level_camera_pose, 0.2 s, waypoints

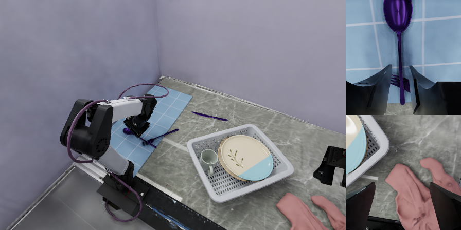R 470 470 185, 21 76 62, 95 -1 -31, 86. L -180 655 484, -43 86 28, 56 1 83, 27. Camera 703, -1 73 68, 100 1 0
R617618296521576562595499469086 L455664371457586528556501583027

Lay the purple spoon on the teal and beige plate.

L452663372453583529554502584028
